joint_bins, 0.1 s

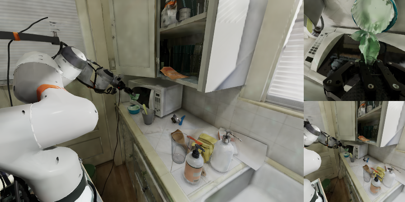R joints -102 -62 134 -69 -13 122 68, 628 476 163, 60 -47 -65, 30 88 -36, 18. Camera 16 -365 511, 66 66 -37, 71 -71 0

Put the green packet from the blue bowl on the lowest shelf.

128 128 128 128 128 128 128 0
